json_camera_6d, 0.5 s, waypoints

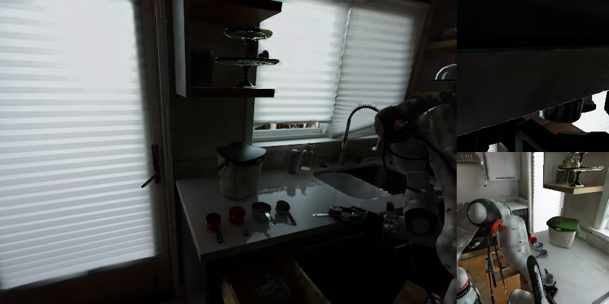R 474 265 971, -80 -10 60, -60 21 -77, 88. Camera 543, 3 -96 -29
{"arm": {"position": [0.474, 0.265, 0.971], "rotation": [0.053, 0.972, 0.227, -0.602, 0.213, -0.770], "gripper": 0.088}}

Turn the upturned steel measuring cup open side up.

{"arm": {"position": [0.475, 0.266, 0.970], "rotation": [0.053, 0.973, 0.227, -0.603, 0.212, -0.769], "gripper": 0.048}}
